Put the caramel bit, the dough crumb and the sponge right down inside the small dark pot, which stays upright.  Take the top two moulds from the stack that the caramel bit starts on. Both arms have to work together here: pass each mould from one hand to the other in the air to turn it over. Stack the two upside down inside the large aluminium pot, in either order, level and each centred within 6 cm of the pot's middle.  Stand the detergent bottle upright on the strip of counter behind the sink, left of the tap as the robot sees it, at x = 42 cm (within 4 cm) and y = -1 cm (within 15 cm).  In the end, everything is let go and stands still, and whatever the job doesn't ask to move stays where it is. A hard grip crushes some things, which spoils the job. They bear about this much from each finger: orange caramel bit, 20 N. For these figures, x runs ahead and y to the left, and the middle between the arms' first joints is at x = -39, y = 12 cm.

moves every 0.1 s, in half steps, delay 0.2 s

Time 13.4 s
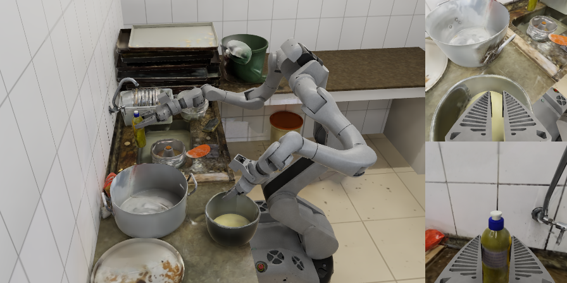C534 R400775681409529471469500595061e559767721 L516781551451583528549499587023e638713535

R446500458498494504490 L500558498496500498500e498494498
R451510465 L498562504e494498497
R457514469500496502490 L497564512498502498500
R472504477 L495540510
R485498486 L491528505
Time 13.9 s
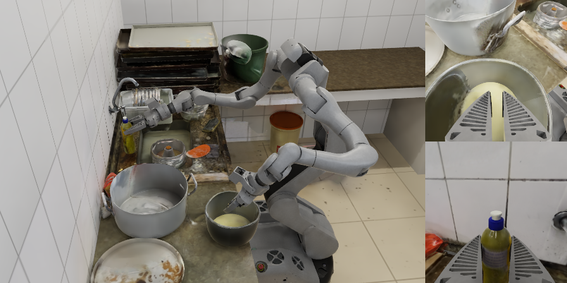C534 R388779673410529466465500594061e549763716 L518798550454585526547499588023e638714535

R491500489 L491532505
R495506489 L493532505
R495502491 L491524505
R495498489 L491518505
R497496490 L492514503
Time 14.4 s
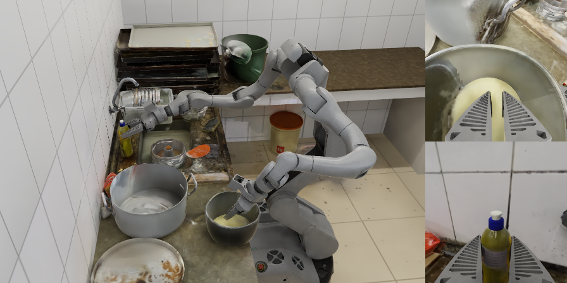C534 R386782672410529466465500594061e547762714 L517806551454585526547499588023e637716535

R497496490 L494510503
R497496490 L494508503
R497494490 L494508503
R499496492 L494508503
R499496492 L493506505
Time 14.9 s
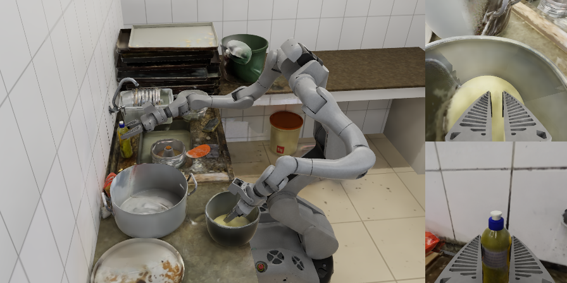C534 R385783672410529466465500594061e546762714 L517810551454585526547499588023e637717535

R499498490 L493506505
R499498490500498502530 L492502503500502502513
R501498492500498502530 L492498503500502502513
R501498492500498502525 L493496505500504502508
R501498492 L495496506
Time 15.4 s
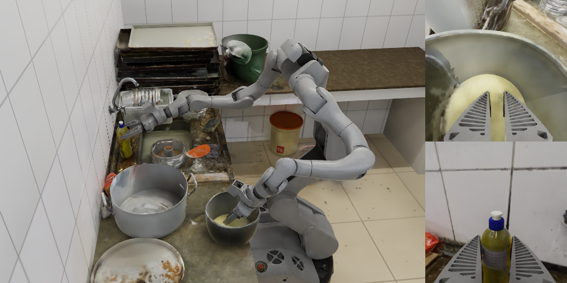C534 R385783672410528466465500594086e546762714 L517811550454585525547499588034e637717535

R501500494 L495496506
R501500494 L495498506
L498498504
L498498504
hold
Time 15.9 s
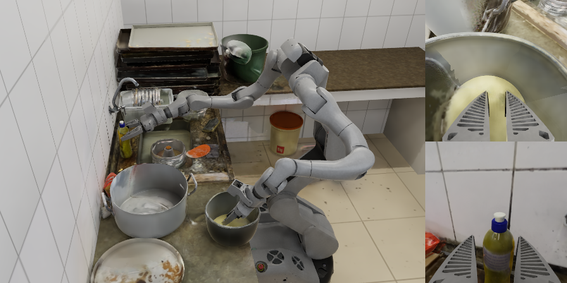C534 R385783671410527465464500593089e547762714 L516811551454585526548499588035e636717535

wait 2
R519494508 L502472498
R540488516 L505446494
R547494527 L509436495
R543500527 L510434497
R541498527 L508434499
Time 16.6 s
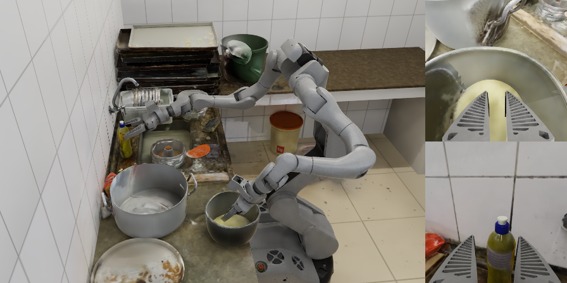C534 R389779671410526465463499593089e550763716 L516803550453584526549500587035e637715535

R530502523 L508458501
R535496530503502494500 L503458508
R546488539503502492500 L498442516504502500500
R535492530 L497458514
R537494532 L494464519502504502500
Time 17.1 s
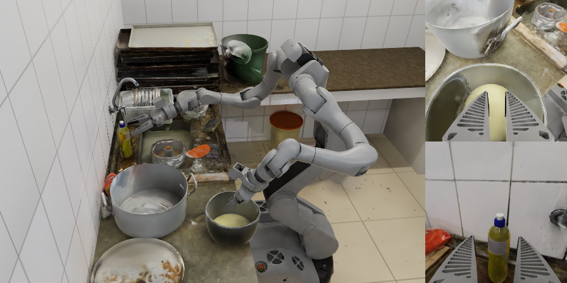C534 R400775677411528465464499593089e558766722 L516786550453584527550500587035e638711534

R546486541501502494500 L489452527504504504500e496482496
R551482550503502490493 L482454538505506507500e492486495
R549480549505500490493 L483472544506508505500
R547476553505500490500 L476480556507508507500
R547478553505500488500 L469486561507510509500
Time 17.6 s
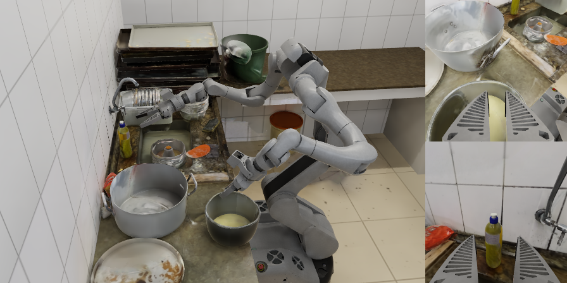C534 R410770686412533466464500593081e562767728 L513777558451581532554499584035e636709533

R547476553505500488496 L467490563507510511500
R547474553505500488500 L463488564507510513500
R547474553505500488500 L465488567507510511500e481500492
R545474551505500490500 L465490565507510511500e477496492
R543470551505500490493 L467500563505508509500
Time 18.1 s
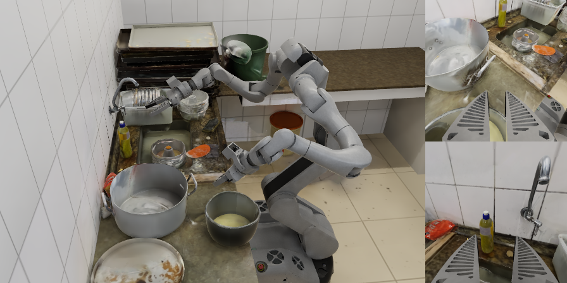C534 R420763698415541467464500593077e562764735 L506775573449576541561499579035e632713532

R545470551503500490493 L465498563505506507500
R545468553505500490500e490464559 L468494555503506506500
R545470553505500488500e500446591 L473494543501504506500
R541472565507502489500 L476496540502504504500
R529484553507504493500 L483496526
